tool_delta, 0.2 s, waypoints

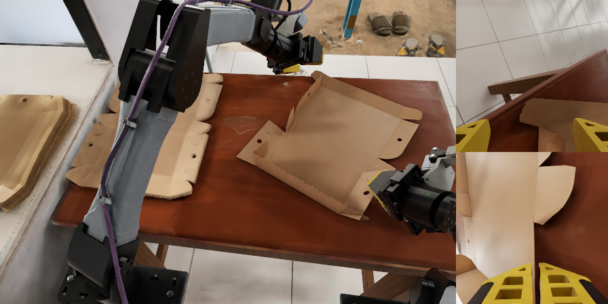R 229 512 277, -35 65 68, 54 73 -42, 1. L 154 496 608, 75 64 19, 65 -63 -43, 59. Camera 542, -6 81 58, 100 8 0

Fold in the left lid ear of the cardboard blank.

R500500500500500500499 L496506508497499500501
